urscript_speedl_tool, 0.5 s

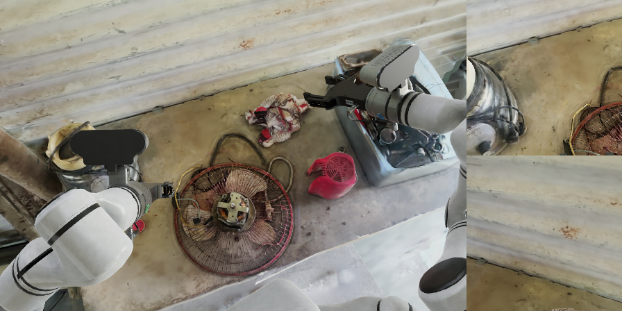R 187 614 452, -53 58 62, 76 0 65, 62. L -152 632 235, -1 89 46, 100 0 2, 41. Camera 864, 0 90 43, 100 0 0

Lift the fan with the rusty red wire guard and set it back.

speedl(in_tool([0.000, 0.000, 0.000, 0.00, 0.00, 0.00]), a=5) # right
rq_move(0) # right
speedl(in_tool([-0.023, 0.145, 0.015, 0.00, -0.45, 0.00]), a=5) # left
rq_move(122) # left
